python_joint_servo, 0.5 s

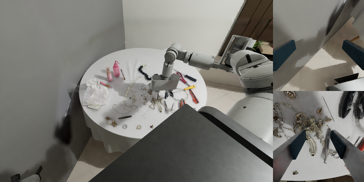R joints -46 30 42 -91 68 91 56, 381 -522 47, 0 0 -100, -54 -84 0, 49. L joints -80 -92 115 -98 19 45 -18, 502 304 -61, 70 -15 -69, -20 -98 1, 94. Torso joints 238. Base. Head -38 47. Camera 47 -38 719, 53 -43 -73, -63 -78 0
right.servo_j([-0.807, 0.532, 0.735, -1.591, 1.191, 1.580, 0.979])
right.gripper.move(0.049)
left.servo_j([-1.397, -1.614, 2.006, -1.708, 0.329, 0.786, -0.316])
left.gripper.move(0.094)
torso.move(0.238)
base.move(0.000, 0.000, 0.000)
head.move(-0.670, 0.821)

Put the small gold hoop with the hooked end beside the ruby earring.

right.servo_j([-0.716, 0.497, 0.403, -2.006, 1.192, 1.494, 1.527])
right.gripper.move(0.043)
base.move(0.000, 0.000, -0.003)
head.move(-0.670, 0.819)
